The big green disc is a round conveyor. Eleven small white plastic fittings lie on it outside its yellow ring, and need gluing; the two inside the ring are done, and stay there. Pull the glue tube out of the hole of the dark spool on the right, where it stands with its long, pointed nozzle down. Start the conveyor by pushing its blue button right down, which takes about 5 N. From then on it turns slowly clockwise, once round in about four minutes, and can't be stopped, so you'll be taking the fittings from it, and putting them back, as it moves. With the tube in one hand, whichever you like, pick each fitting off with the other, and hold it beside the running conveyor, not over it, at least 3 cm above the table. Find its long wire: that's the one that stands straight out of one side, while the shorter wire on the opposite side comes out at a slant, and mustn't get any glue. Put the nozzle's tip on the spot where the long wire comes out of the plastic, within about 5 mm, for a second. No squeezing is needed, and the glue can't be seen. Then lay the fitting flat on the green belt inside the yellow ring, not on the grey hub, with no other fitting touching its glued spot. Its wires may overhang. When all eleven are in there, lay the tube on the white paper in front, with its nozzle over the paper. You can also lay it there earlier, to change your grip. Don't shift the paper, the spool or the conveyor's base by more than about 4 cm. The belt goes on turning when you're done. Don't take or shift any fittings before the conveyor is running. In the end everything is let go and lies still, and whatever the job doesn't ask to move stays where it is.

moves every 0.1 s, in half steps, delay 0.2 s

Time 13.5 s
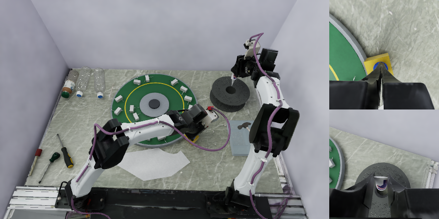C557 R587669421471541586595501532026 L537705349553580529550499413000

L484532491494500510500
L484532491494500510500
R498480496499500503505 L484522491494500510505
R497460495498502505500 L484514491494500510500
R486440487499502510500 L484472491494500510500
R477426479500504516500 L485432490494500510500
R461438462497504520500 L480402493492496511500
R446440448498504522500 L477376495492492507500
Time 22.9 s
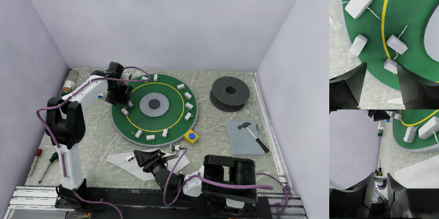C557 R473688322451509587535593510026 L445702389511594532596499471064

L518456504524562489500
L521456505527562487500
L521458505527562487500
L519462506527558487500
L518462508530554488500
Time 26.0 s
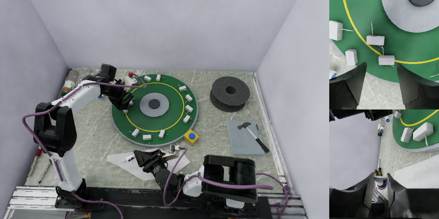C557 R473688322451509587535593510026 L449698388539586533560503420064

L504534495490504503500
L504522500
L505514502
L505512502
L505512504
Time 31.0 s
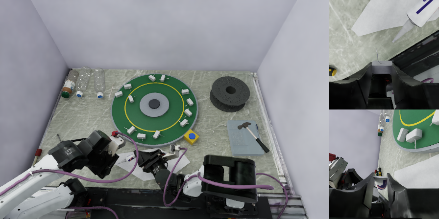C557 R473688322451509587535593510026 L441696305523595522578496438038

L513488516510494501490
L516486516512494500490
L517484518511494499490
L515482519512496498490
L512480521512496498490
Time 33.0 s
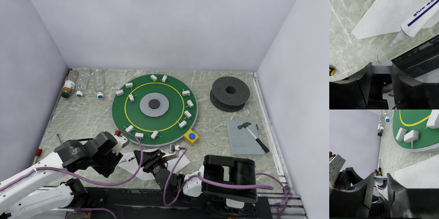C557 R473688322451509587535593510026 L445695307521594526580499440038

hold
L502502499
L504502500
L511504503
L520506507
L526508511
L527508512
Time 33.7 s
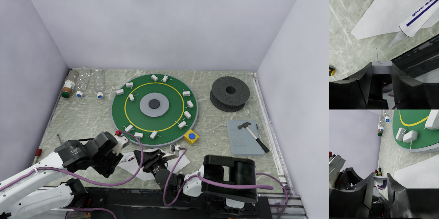C557 R473688322451509587535593510026 L445696307521594526580499440038

L526506513
L516504512
L516504512
L516504512
L517506511
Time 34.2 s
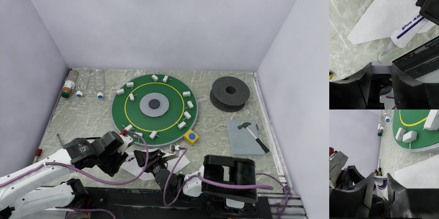C557 R473688322451509587535593510026 L449697308521595524579498439038

L515506510
L510504510
L505502509
L504500507
L501502506
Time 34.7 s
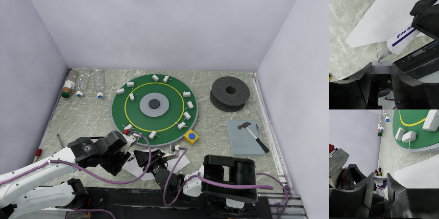C557 R473688322451509587535593510026 L451698308521595524579498439038

L501502506
L500502504
hold
hold
hold
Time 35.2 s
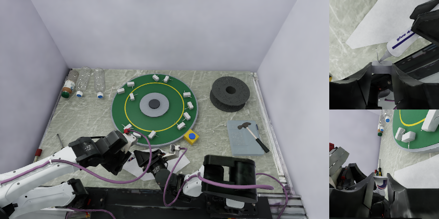C557 R473688322451509587535593510026 L452698309521594525580498440038

hold
hold
hold
hold
hold
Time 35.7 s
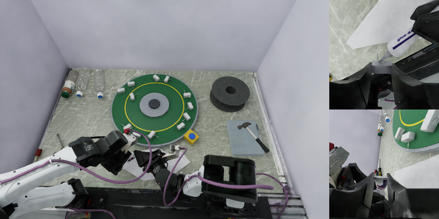C557 R473688322451509587535593510026 L452698309521594526580499440038

hold
hold
hold
hold
hold
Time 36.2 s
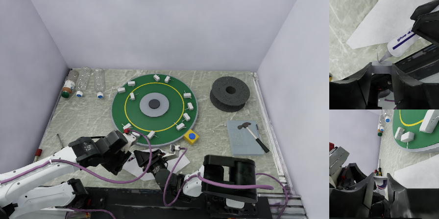C557 R473688322451509587535593510026 L452698309521594526580499440038

hold
hold
hold
hold
L495500498
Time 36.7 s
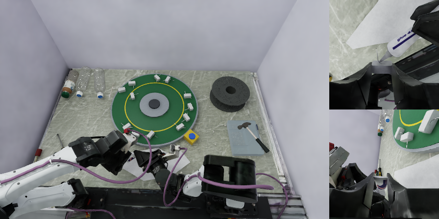C557 R473688322451509587535593510026 L452698309521594526580499440038

L489500497
L465502487
L444502476
L425506473
L413514470495504507490
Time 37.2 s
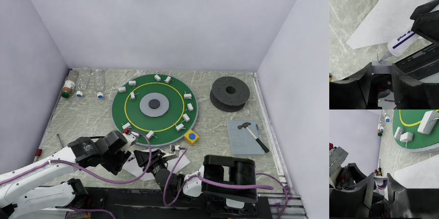C557 R473688322451509587535593510026 L451697309522594527580498440038

L432518496491508509490
L453518522490512510490
L478514547489516506490
L498508563492520502490
L518494579500520496490
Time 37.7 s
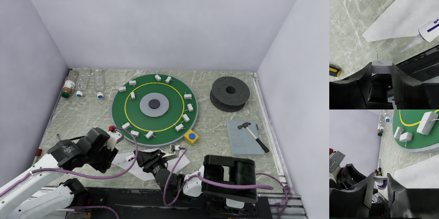C557 R473688322451509587535593510026 L440696312520593531583501444038

L529488587504520491490
L534484586508518489490
L535488584506518490490
L536492578504516491490
L540494576504514491490
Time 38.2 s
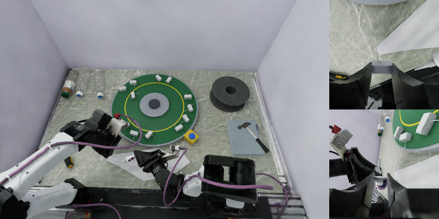C557 R473688322451509587535593510026 L441696327519594527580501440038

L544494572502512492490
L546494571502512492490
L548494567502512492490
L553496562502512492490
L559498557502512492490
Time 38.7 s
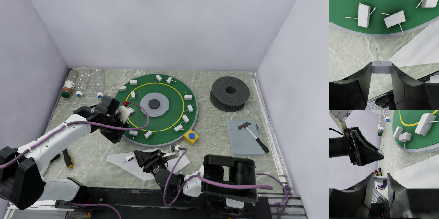C557 R473688322451509587535593510026 L448695342521594527577501436038

L563498552502512492490
L570500548502512492490
L573500546502512492490
L576500543500510491490
L580502541500508491490
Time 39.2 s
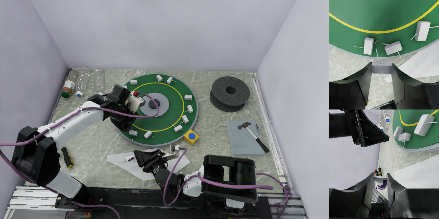C557 R473688322451509587535593510026 L457695354524593529574502433038

L584504536500506491490
L588506531501506493490
L588514527499506494490
L588522527500504496490
L559520516
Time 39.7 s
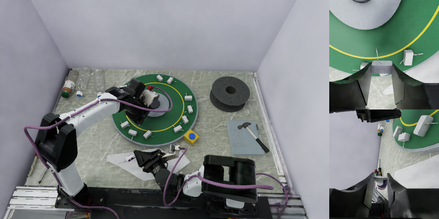C557 R473688322451509587535593510026 L472696364527592529571501430038

L544530510500502496490
L533536507
L525542509
L521548505
L513540499
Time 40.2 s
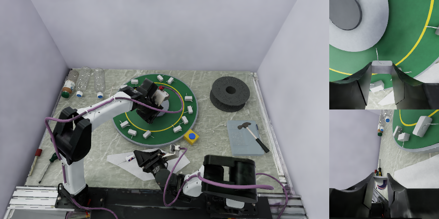C557 R473688322451509587535593510026 L483701367529591528569500428038

L506534494
L500530491
L498530488
L497528486
L495526487
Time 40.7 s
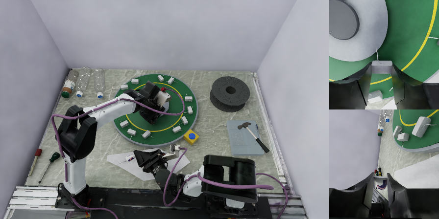C557 R473688322451509587535593510026 L485705369531590530570500428038

L495524487
L495522487
L492522486495502503516
L492522486495502503516
L492522486495502503515
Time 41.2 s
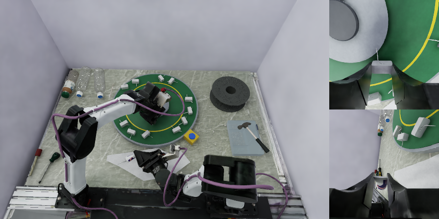C557 R473688322451509587535593510026 L485706369531590530570500428038

L492520486
L495504491
L498488496
L499458498
L499428498
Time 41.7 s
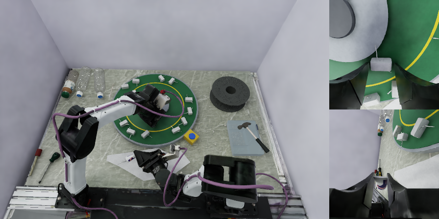C557 R473688322451509587535593510026 L484708368530591529570500428053

L499406498500504500500
L500394500502508499500
L494414489502522504500
L488434482500536509500
L484452475501550513510
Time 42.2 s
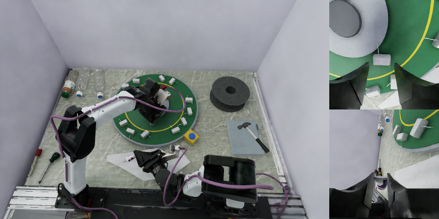C557 R473688322451509587535593510026 L485700369529591528569500428053

L485456472501558513510
L487462473501562511508
L489464472500564509500
L492464473501566506500
L492462473501568506500
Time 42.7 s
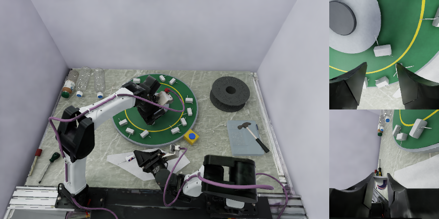C557 R473688322451509587535593510026 L482698366526594521551505414063

L493462474502568504500
L493460472501568502500
L494460473502568499500
L493460472502570499500
L493458470501570497500
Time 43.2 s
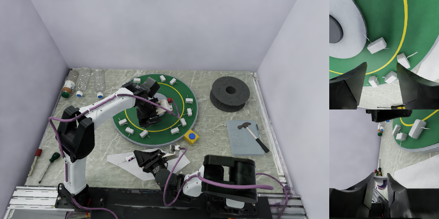C557 R473688322451509587535593510026 L479698363525596511518506402063

L489458467500568496500
L488458466499568494500
L485460465497568495500
L485464460497568495500
L481470458494568494500
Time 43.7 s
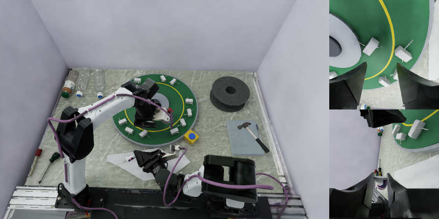C557 R473688322451509587535593510026 L478698361525597502480507402063

L480470459493566492500
L478468460493566492500
L477470462494564489500
L476472461493564488500
L479478461493558488500
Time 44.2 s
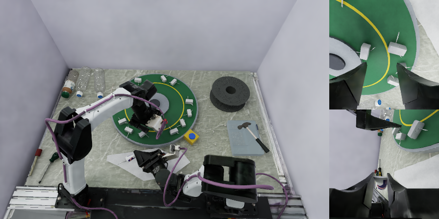C557 R473688322451509587535593510026 L476698358523597491442506419063

L483482466493550488500
L488482470492538490500
L492482473492526490500
L491486475492516490500
L491486475492508493500
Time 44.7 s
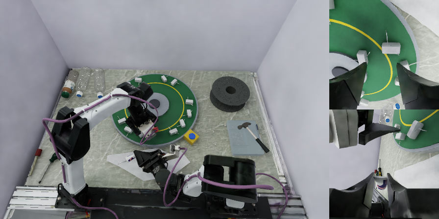C557 R473688322451509587535593510026 L474699356522596484421508439063

L490486478492504493500
L495478482493502492500
L495478482493502492500
L493478483494500494500
L493478483494500494500
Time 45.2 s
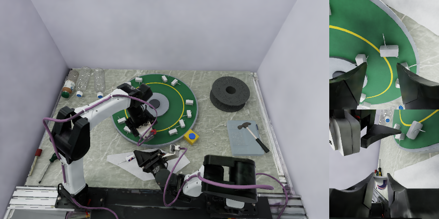C557 R473688322451509587535593510026 L474700355521596482418507443063

L494478485494500494500
L495480487497500495500
L496488489
L498496492
L498504496
